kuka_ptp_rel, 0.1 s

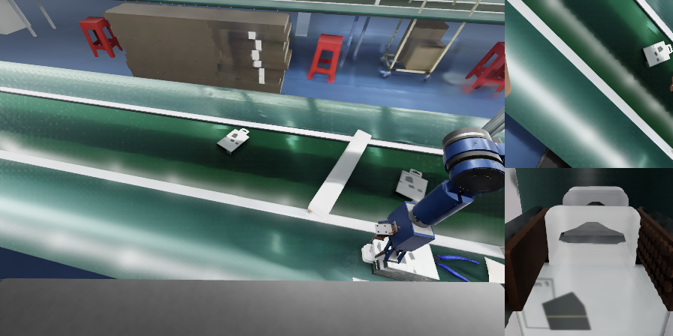R joints -17 9 -135 84 64 -11, 220 -356 97, -1 0 -100, 98 -22 -1, 43. L joints -86 10 -86 76 -137 110, 282 482 678, 56 0 -83, 46 -83 31, 75. Torso joints 49. Base. Camera 23 -1 684, 64 0 -77, 1 -100 0

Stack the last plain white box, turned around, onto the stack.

R: PTP_REL {A1 -0.01, A2 0.91, A3 0.07, A4 -0.90, A5 0.19, A6 1.40}
R: GRIP(39.8)
